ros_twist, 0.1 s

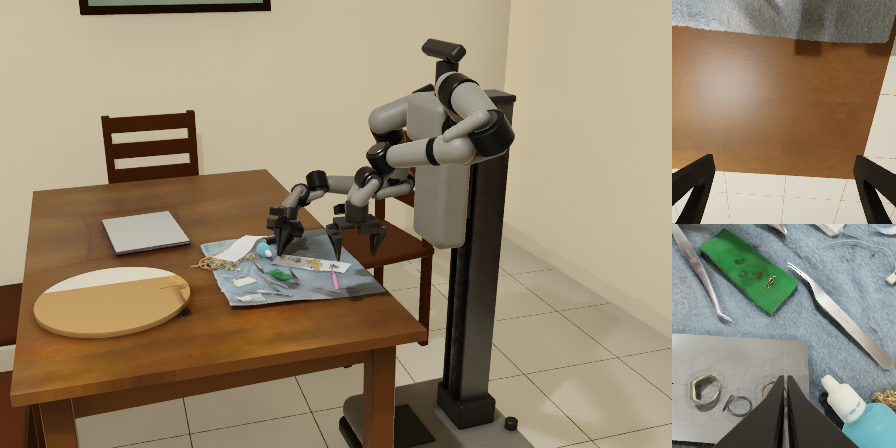R 408 -173 27, 39 56 -73, 82 -57 0, 2. L 313 181 144, 2 0 -100, -100 -1 -2, 89. Camera 916 1697 819, -32 -88 -34, -94 34 0

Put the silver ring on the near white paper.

right_twist: {linear: {x: 0.003, y: -0.001, z: -0.007}, angular: {x: 0.00, y: 0.00, z: 0.00}}
right_gripper: {position: 0.000}
left_twist: {linear: {x: 0.000, y: 0.000, z: 0.000}, angular: {x: 0.00, y: 0.00, z: 0.00}}
left_gripper: {position: 0.089}
